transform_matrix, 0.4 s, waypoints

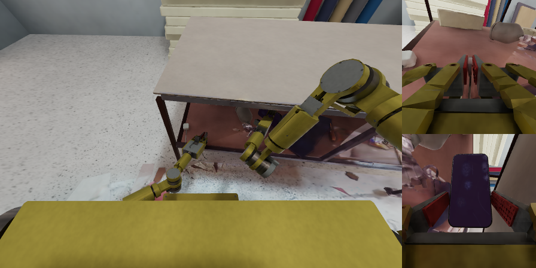R 534 -367 230, 75 -59 -31, 32 -8 94, 74. L 544 -27 53, 84 -42 -35, -40 -91 14, 8. Base. Camera 61 -1 770, 56 0 -83, 0 -100 0
right matrix: 0.582 0.323 0.746 0.534 0.802 -0.080 -0.592 -0.367 -0.132 0.943 -0.305 0.230; gripper: 0.074
left matrix: 0.373 -0.397 0.839 0.544 -0.018 -0.907 -0.421 -0.027 0.928 0.141 -0.345 0.053; gripper: 0.008
base: 0.000 0.000 0.000

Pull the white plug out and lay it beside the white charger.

right matrix: 0.418 0.502 0.757 0.554 0.728 0.313 -0.610 -0.474 -0.543 0.806 -0.234 0.223; gripper: 0.033
left matrix: 0.412 -0.326 0.851 0.589 0.035 -0.928 -0.372 -0.010 0.911 0.183 -0.371 0.056; gripper: 0.000
